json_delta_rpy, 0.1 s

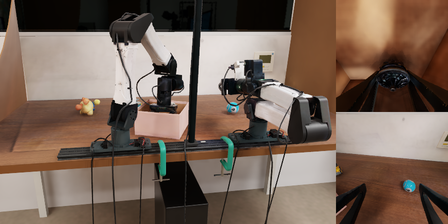R 234 -222 174, 98 11 -16, 12 -99 4, 93. L 154 81 30, -15 6 -99, -39 -92 0, 50. Camera -875 224 422, 94 -15 -30, -16 -99 0

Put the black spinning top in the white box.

{"left": {"position": {"x": -0.3, "y": 0.5, "z": 0.0}, "rotation": {"roll": -0.1, "pitch": 0.2, "yaw": 0.1}, "grip": 0.67}}
